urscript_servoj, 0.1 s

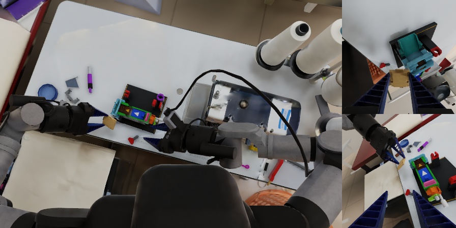R joints -52 -56 83 -120 -17 11 -26, 262 71 178, 21 88 -43, 79 -41 -45, 50. L joints -13 65 -26 -88 110 58 41, 318 243 105, 14 -64 -76, 80 -37 46, 38. Camera 145 -1 1159, 18 0 -98, 0 -100 0
servoj([-0.9057, -0.9701, 1.4548, -2.1015, -0.2910, 0.1873, -0.4546]) # right
rq_move(131) # right
servoj([-0.2346, 1.1344, -0.4539, -1.5316, 1.9162, 1.0192, 0.7122]) # left
rq_move(160) # left

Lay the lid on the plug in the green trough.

servoj([-0.8680, -0.9422, 1.4159, -2.0677, -0.3206, 0.1424, -0.4131]) # right
rq_move(129) # right
servoj([-0.2228, 1.1080, -0.3994, -1.4812, 1.9902, 1.0740, 0.8637]) # left
rq_move(255) # left
